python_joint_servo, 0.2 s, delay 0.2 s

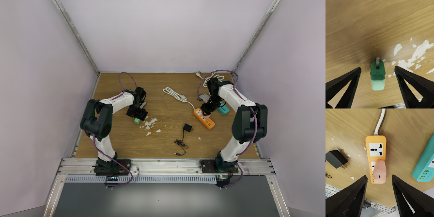R joints 6 102 77 -67 -1 -31, 314 -267 92, -3 2 -100, 60 -80 -3, 51. L joints -22 107 70 -54 0 -2, 301 187 32, -1 1 -100, -34 -94 0, 70. Camera -114 17 849, 51 0 -86, 1 -100 0
right.servo_j([0.107, 1.774, 1.350, -1.170, -0.023, -0.535])
right.gripper.move(0.051)
left.servo_j([-0.385, 1.864, 1.215, -0.938, -0.008, -0.027])
left.gripper.move(0.070)

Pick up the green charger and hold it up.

right.servo_j([0.107, 1.740, 1.368, -1.189, -0.018, -0.534])
right.gripper.move(0.052)
left.servo_j([-0.385, 1.864, 1.215, -0.936, -0.008, -0.029])
